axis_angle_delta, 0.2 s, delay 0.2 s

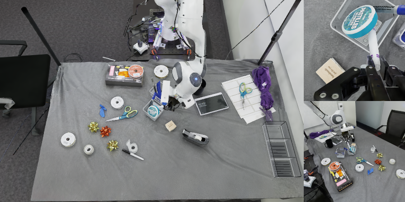R 602 -49 112, -5 -33 -94, -99 16 0, 15. Camera 1221 -157 1392, -45 1 -89, 1 100 0

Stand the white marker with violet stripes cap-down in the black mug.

position: 0.6 6.2 6.5; rotation: 0.22 -0.33 -0.92 5.2; gripper: 0.0
